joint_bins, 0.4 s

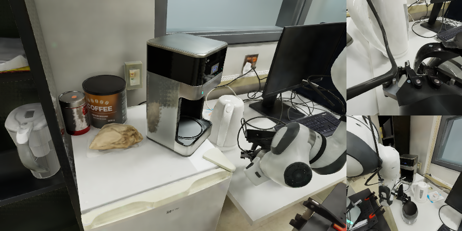R joints 127 -47 -148 -143 -159 112 -22, 481 -173 75, 65 -53 -54, -63 -77 0, 37. Camera 159 506 659, 66 -53 -54, -59 -81 7

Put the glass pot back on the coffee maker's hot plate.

128 128 129 128 128 128 128 106
